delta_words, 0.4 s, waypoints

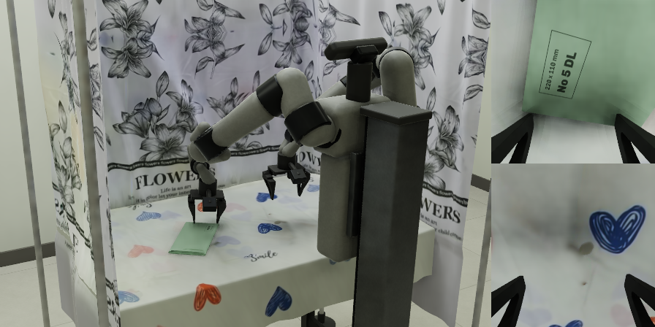R 125 722 1857, 0 100 1, -95 0 -33, 89. L -126 807 1850, -7 100 1, -99 -7 -13, 70. Camera 824, 0 32 95, 100 0 0

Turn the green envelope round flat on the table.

R right 0 tipaway 0 open 1 L right 30 down 5 near 15 tipnear 1 cw 18 open 1
